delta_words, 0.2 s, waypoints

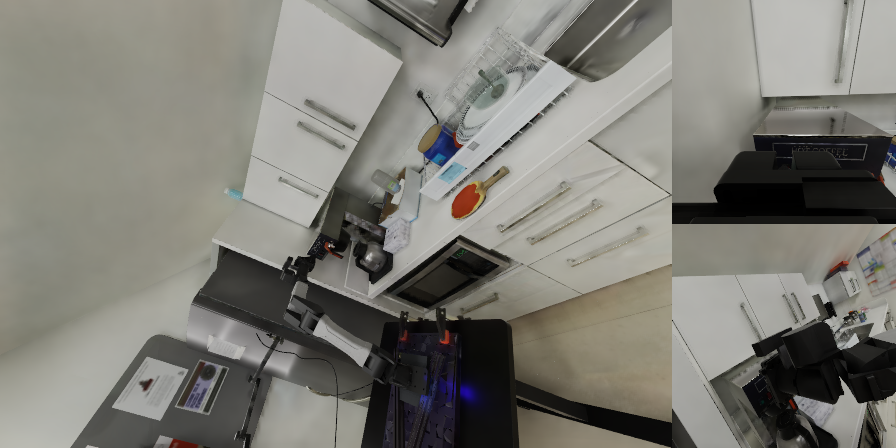R -655 194 1117, 32 -5 95, 95 5 -32, 0. Camera 596, -35 17 92, 45 89 0

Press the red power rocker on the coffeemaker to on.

R left 1 down 27 away 8 tipnear 4 ccw 1 tipright 2
